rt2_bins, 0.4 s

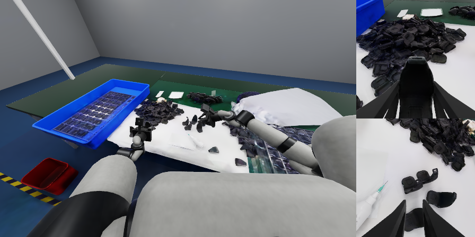R 529 -67 121, 32 72 -62, 95 -23 23, 21. L 485 255 92, 93 -12 -33, -13 -99 0, 42. Base. Camera 64 62 595, 71 1 -70, 2 -100 0

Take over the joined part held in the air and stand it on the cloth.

0 139 94 117 127 130 144 190 123 160 111 129 133 147 255 128 128 128
